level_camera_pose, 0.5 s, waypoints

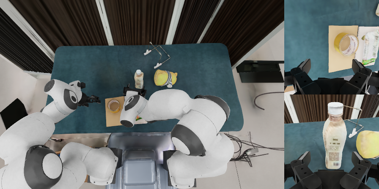R -42 1021 431, 12 50 86, 99 0 -14, 85. L -313 1018 308, 37 93 1, 92 -37 12, 85. Camera 1169, 0 94 34, 100 0 0
R489755358512550586599500486085 L422754327537593501592463512085

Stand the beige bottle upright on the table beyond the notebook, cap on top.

R490755358512550586599500486085
